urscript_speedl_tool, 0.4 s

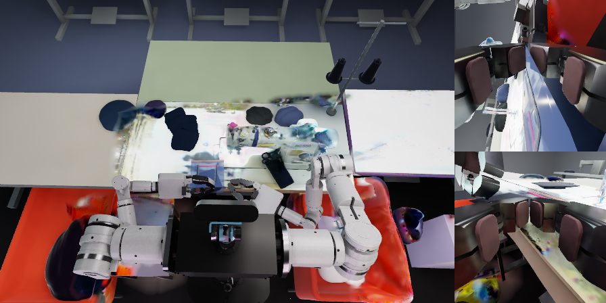R 3 1369 513, -84 13 53, 54 1 84, 17. L -78 1336 487, 98 17 6, -14 94 -32, 13. Camera 1393, -1 89 46, 100 1 0

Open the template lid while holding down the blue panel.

speedl(in_tool([0.000, 0.000, 0.000, 0.00, 0.00, 0.00]), a=5) # right
rq_move(212) # right
speedl(in_tool([-0.007, -0.005, 0.014, 0.04, -0.05, -0.01]), a=5) # left
rq_move(222) # left
